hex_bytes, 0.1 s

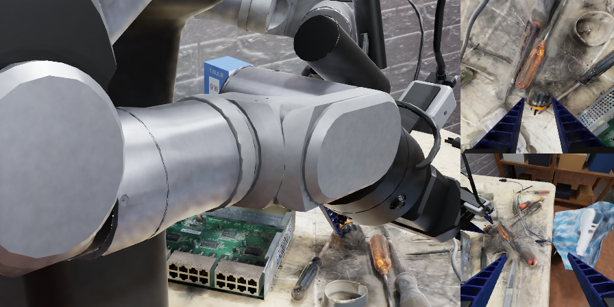R 211 367 613, 56 57 60, 75 -4 -66, 103. L 173 512 860, 18 96 -20, -90 7 -43, 47. Camera 544, 0 42 91, 100 0 0

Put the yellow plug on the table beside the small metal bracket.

80080080080080080000080080A8277ED7EF7FEA82
